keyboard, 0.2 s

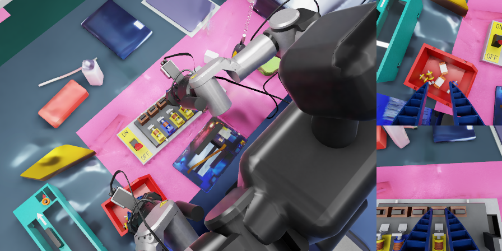R -56 1031 488, -41 81 42, 72 0 69, 21. L -158 1003 93, -47 85 24, 46 0 89, 36. Camera 1150, 0 94 33, 100 0 0

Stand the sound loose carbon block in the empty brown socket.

R> f3 w1 x21
